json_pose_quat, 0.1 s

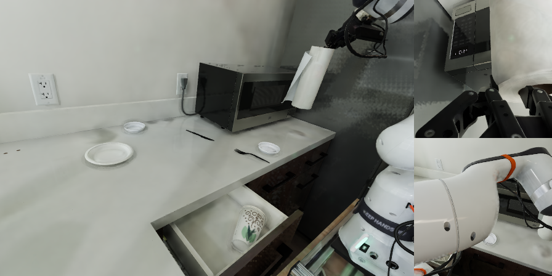R 471 -389 432, 64 -24 -73, 36 93 0, 31. Camera -14 658 396, 70 -57 -42, -59 -80 11
{"arm": {"position": [0.471, -0.389, 0.432], "rotation": [0.363, 0.169, 0.914, -0.065], "gripper": 0.031}}

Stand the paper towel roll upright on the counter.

{"arm": {"position": [0.464, -0.377, 0.383], "rotation": [0.367, 0.156, 0.915, -0.062], "gripper": 0.000}}
